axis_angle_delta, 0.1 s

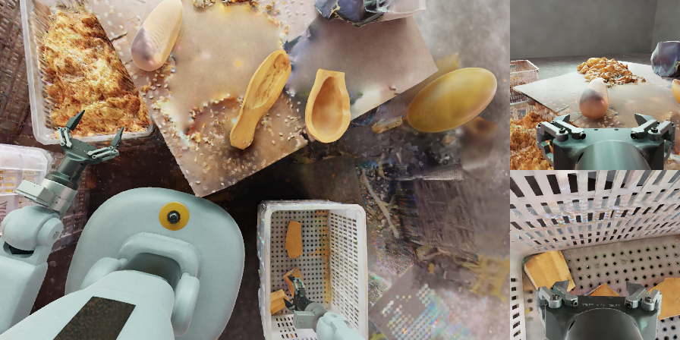R -4 -486 107, 1 24 -97, 99 10 3, 90. L 423 212 446, 96 -13 -25, -13 -99 1, 102. Camera 344 -112 1162, 7 -12 -99, 26 -96 14

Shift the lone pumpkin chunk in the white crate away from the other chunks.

right position: 1.9 0.0 0.1; rotation: -0.15 -0.09 -0.98 9.1; gripper: 9.0
left position: 0.0 0.0 0.0
